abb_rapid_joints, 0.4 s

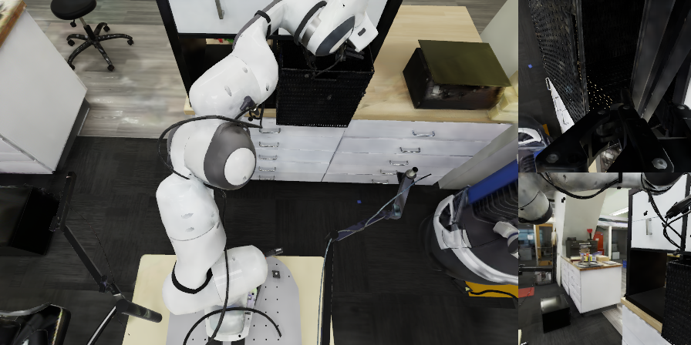R joints 20 31 -64 -81 40 123 48, 688 -358 423, 46 -20 -86, 88 -5 48, 27. Camera -78 -105 1047, 45 0 -89, 1 -100 0
MoveAbsJ [19.8,30.6,-64.3,-81.1,39.5,123.2,47.8], vmax, fine, tool0;
g_MoveTo 26.9;

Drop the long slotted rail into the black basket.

MoveAbsJ [16.4,36.3,-59.6,-78.1,43.2,124.6,47.6], vmax, fine, tool0;
g_MoveTo 0.0;
